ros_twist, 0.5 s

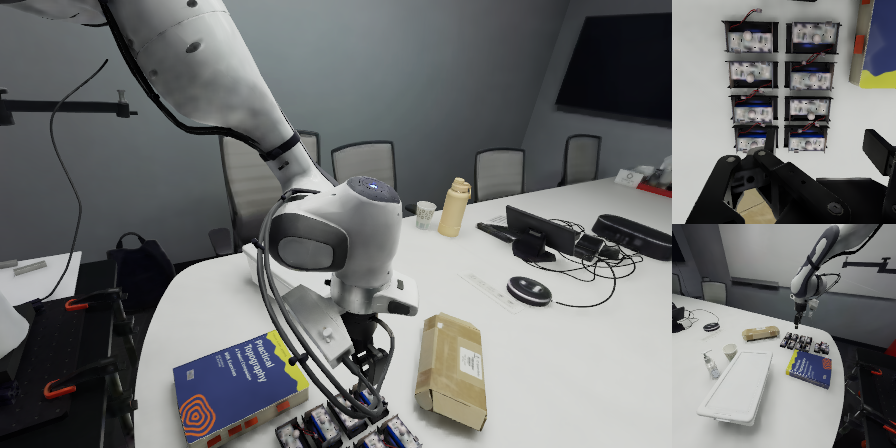R 543 -293 182, 2 2 -100, -9 100 2, 81. Camera 293 -611 664, 47 76 -45, 87 -49 8

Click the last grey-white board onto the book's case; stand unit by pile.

twist: {linear: {x: 0.032, y: -0.006, z: 0.033}, angular: {x: 0.00, y: 0.00, z: 0.00}}
gripper: {position: 0.081}
